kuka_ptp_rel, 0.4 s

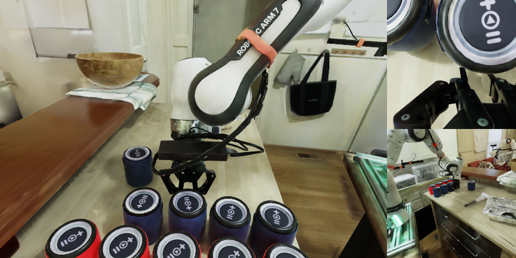R joints 17 35 6 -110 22 141 68, 542 284 36, -15 26 -95, 89 45 -1, 23. Camera 372 624 440, 38 -80 -45, -89 -45 4

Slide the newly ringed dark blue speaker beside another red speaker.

PTP_REL {A1 -0.29, A2 -0.09, A3 0.36, A4 -0.13, A5 -0.29, A6 0.12, A7 0.24}
GRIP(21.8)
